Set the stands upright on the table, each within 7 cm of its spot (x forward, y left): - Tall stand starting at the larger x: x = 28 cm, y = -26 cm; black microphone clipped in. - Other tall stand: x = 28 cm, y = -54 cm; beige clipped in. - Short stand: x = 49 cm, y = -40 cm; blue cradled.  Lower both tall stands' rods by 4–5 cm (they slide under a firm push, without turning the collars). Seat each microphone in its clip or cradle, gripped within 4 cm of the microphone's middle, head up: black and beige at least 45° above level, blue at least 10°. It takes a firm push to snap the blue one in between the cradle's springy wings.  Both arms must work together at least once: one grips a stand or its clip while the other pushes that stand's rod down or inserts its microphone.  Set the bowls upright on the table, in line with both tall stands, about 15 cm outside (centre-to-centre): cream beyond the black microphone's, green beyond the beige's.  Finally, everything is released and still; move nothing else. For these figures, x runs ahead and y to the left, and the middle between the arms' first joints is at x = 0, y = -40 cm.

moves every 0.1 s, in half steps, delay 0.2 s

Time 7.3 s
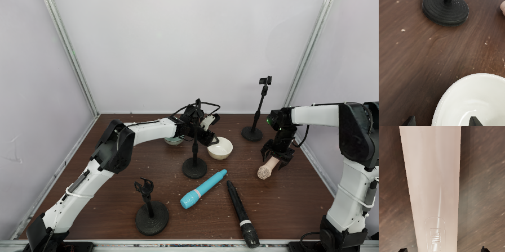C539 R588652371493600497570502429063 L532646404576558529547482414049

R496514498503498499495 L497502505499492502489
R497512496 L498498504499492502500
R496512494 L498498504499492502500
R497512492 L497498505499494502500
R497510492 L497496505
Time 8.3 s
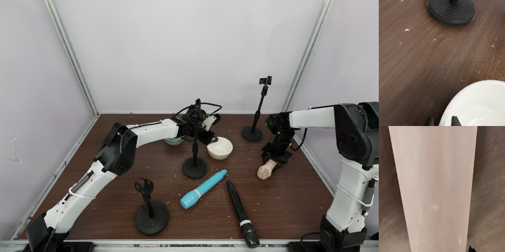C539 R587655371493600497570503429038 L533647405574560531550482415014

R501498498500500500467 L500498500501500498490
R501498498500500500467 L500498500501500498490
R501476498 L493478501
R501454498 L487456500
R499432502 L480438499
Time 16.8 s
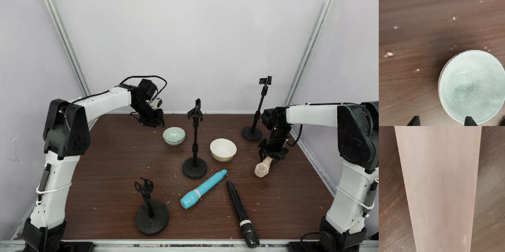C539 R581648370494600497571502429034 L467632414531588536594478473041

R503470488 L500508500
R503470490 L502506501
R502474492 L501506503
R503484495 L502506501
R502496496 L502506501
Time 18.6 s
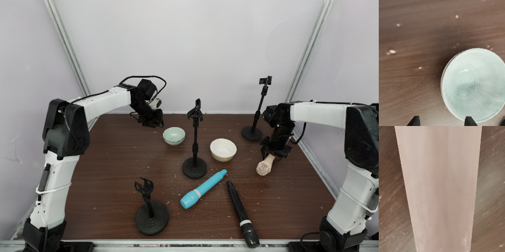C539 R582644368493600498571503429034 L467632414530588536594478474041

R503508535500538500490 L534570525
R502510543500546500490 L534560525
R503512544500552500490 L534544527
R505512545500556500490 L534526525506500496500
R509512546499560502490 L537514524506500496500
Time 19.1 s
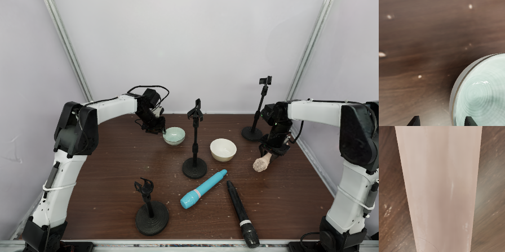C539 R581644373494600499558503418034 L468648417528590532595479476041

R509510546499560502490 L533500520509502495489
R509510546499560502490 L527492513506502496489
R506512543499556502490 L521486508506502496492
R504512538499554502490 L520486505505502498500
R502514532496552503490 L518488504
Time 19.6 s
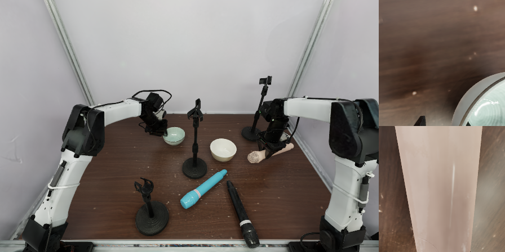C539 R581646381494600501530503405034 L470651419529590533595479475030

R500514529496548503490 L518488504
R499522521496542503490 L516488503504502497470
R498530513496536503490 L512492503504500497470
R499544506496526503490 L506498501501500498485
R501558503496518503490 L503498504501498498494
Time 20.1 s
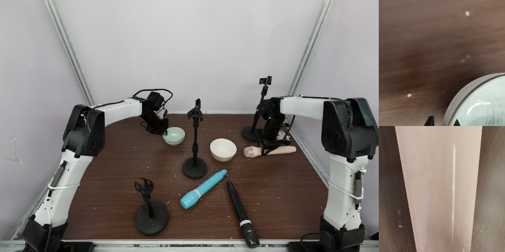C539 R580648385495600502506502400034 L472650420529589535594480474007

R501558503496512503490 L503498504501500498494
R504554502497508501490 L503498504501500498494
R503538504499506502490
R503526504
R504520500 L502482501
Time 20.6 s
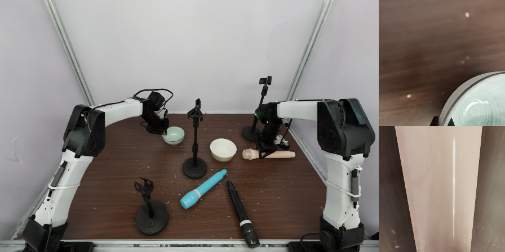C539 R580654387495600503500503400034 L472650420529589535595479475007

R504520495497506501490 L502470501
R505520494497506501490 L500460500
R505520494497504501490 L499460497
R505516494496504500529 L498462495
R504510497497502501529 L495466491
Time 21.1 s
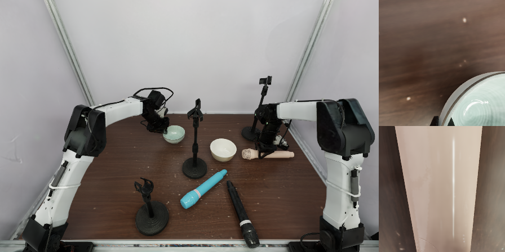C539 R579655387495600504500504400034 L472648421529589536594479474007

R504508497497502501527 L496466489
R503504499 L495466491
L495466491
L495466491
L495472491
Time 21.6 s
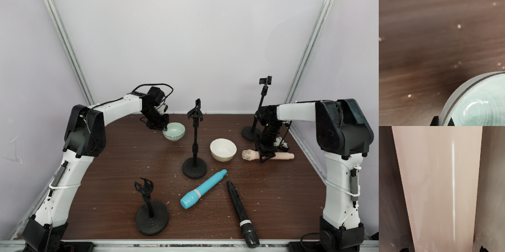C539 R580656387495600503498502400061 L473643421529589536594479474007

L495478491
L495484491
L495488491
L495488491
L496486494
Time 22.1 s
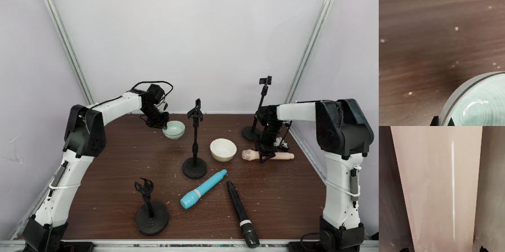C539 R580656387494600502498502400061 L472641421529589535594479475007

L499486497
L501484498
L502484501
L500488500
L500490500
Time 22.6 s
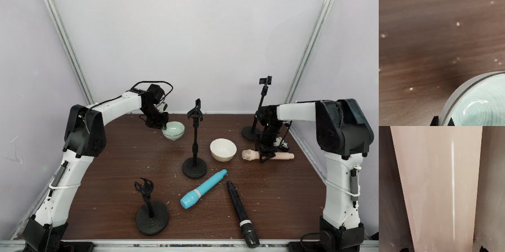C539 R580656387494600502498502400061 L472641420529590534595480475007

L502490501
L502490501
L500490500
L500490500
L500490500
L502490501
L502490501
L500490500
L500490500
L500492500
L500494500
hold
L500506500
L500508500
